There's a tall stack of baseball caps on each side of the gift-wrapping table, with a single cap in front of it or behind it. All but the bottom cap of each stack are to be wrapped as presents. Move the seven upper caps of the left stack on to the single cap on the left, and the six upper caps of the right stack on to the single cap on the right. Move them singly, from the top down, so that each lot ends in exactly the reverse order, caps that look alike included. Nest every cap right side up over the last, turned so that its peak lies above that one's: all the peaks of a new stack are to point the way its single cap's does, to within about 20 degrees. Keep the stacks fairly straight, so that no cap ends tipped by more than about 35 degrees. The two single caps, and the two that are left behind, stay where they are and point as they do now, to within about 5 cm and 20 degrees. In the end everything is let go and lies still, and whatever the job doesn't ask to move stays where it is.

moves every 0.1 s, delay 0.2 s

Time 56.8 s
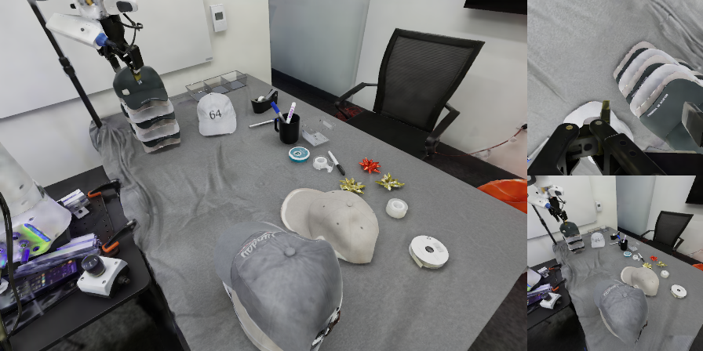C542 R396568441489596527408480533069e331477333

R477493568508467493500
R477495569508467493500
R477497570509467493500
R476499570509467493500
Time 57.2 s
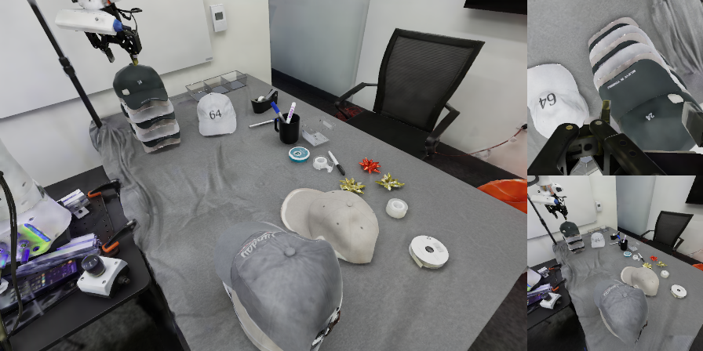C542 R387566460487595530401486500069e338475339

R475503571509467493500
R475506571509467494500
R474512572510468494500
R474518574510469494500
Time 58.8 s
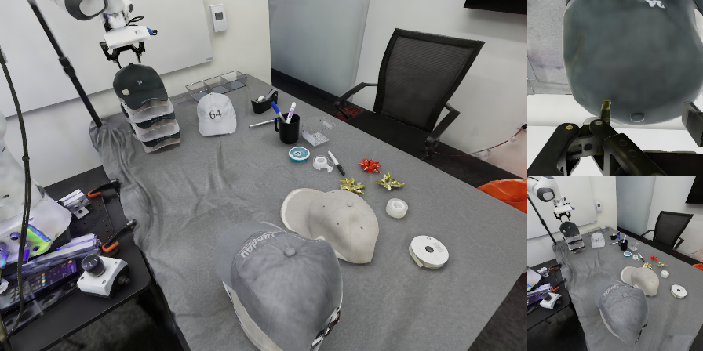C542 R366584506478591534418502443069e350477380

R500499505
R500500504
R500501502
hold
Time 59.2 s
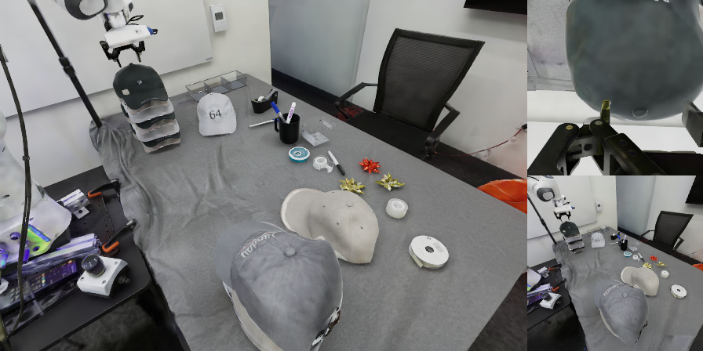C542 R366583507478591536418503442069e350477380

hold
hold
hold
hold
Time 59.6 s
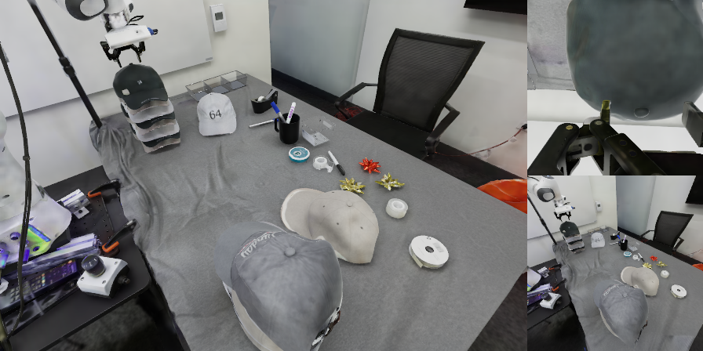C542 R366584507478591536418503442069e350477381

R500500500499500501500
R500501501498499502500
R500502502497499502500
R500504502495499503500
R500503501495499503460
R501502499496499502460
R501501498497500502460
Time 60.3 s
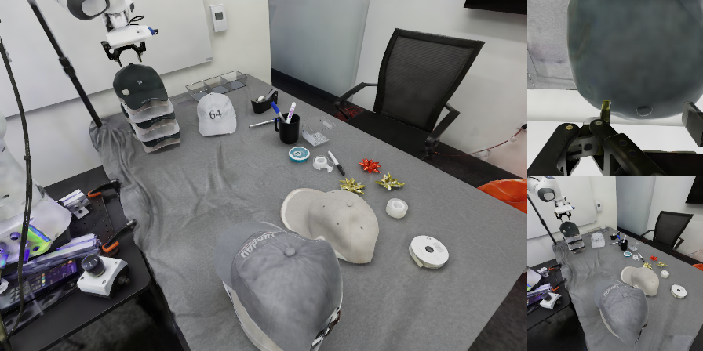C542 R366584509477591535419501442067e350478382

R501501496497500502460
R500500495497500502460
R500500495497500502463
R500499496498500501472
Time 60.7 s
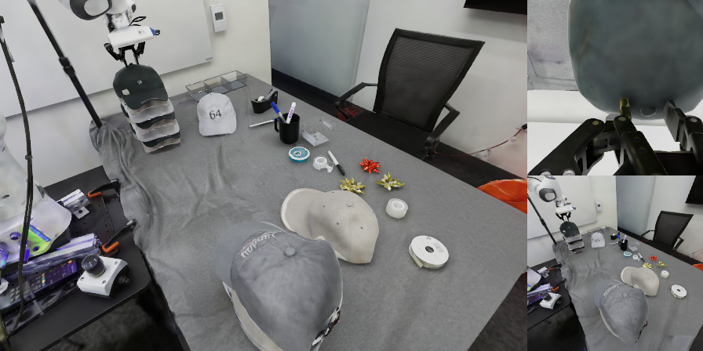C542 R366585509476591534419500442028e350478383

R500499497498500500482
R500500498499500500484
R500500499499500500484
R500500499499500500484
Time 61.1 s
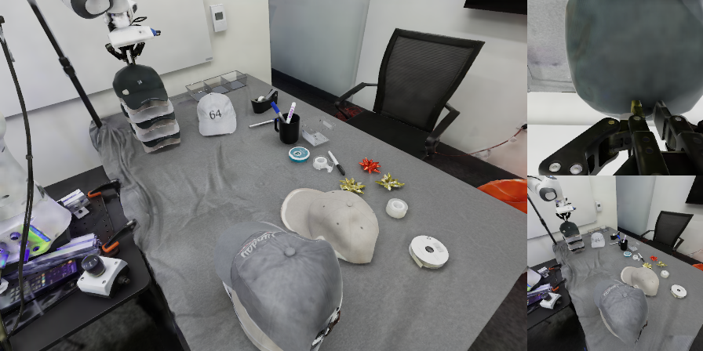C542 R366585508475591533419499441016e351478383

hold
hold
hold
hold
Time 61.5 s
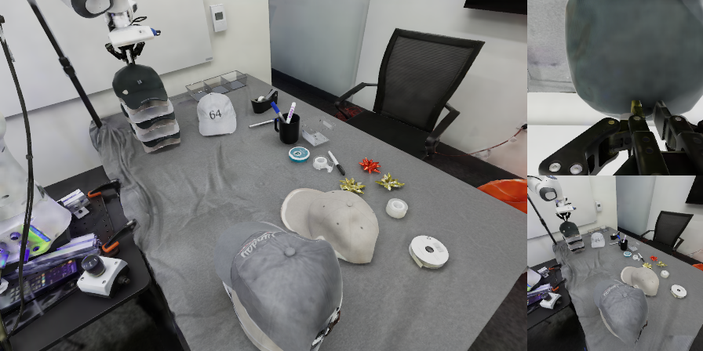C542 R366584508474591532419498441016e351478383

R501487500
R501474500
R502451501
R503431500
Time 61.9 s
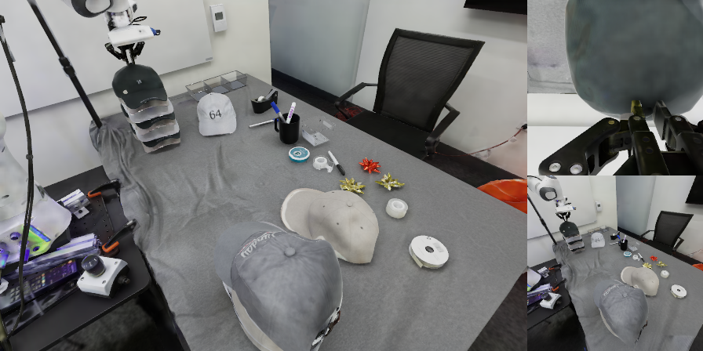C542 R366583508475592531419498441016e351478382

R521424506502505500490
R539425511502510499490
R561445519502514499490
R574465526502515500490
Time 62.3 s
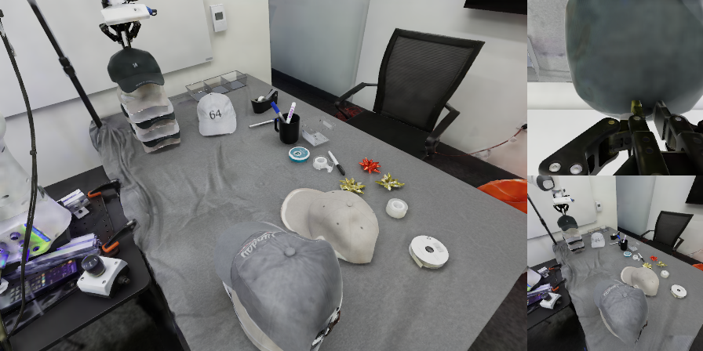C542 R370564510476592532417498444016e351477380

R581485533501516500490
R584498539501516500490
R583509543501516500490
R582514545501516500490
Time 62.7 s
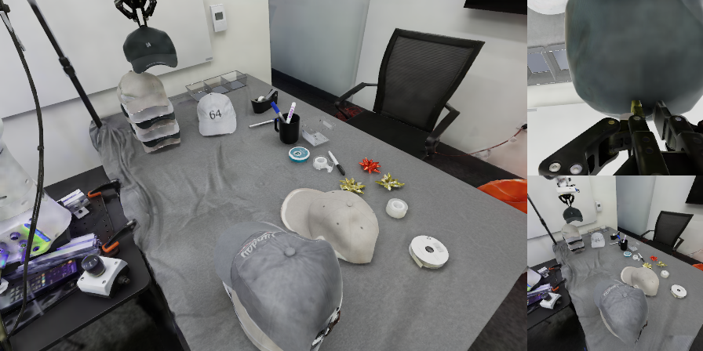C542 R394554516483591537409500459016e355479384

R577526544501516500490
R573536542502515500490
R562553538502510500490
R553565536503506500490
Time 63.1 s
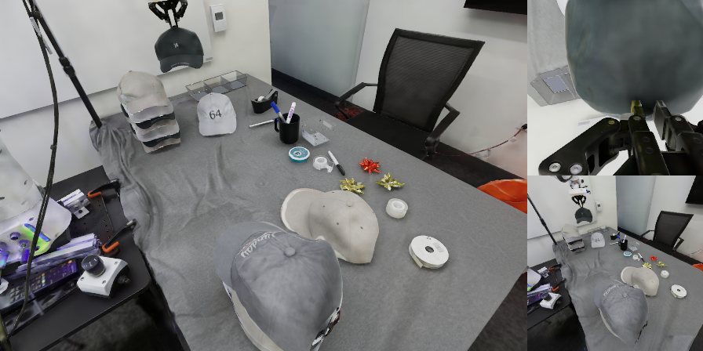C542 R418561524490592538403500476016e363487396

R539574532504503500490
R529578528505501500490
R518573524506499500490
R511566520506498499490
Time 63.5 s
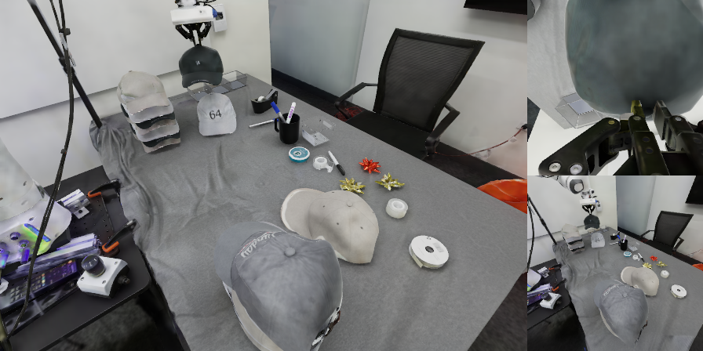C542 R432583529492593537402499482016e371498407

R506554516506498499490
R503546514506498499490
R502538512506498499490
R502533510506498499490
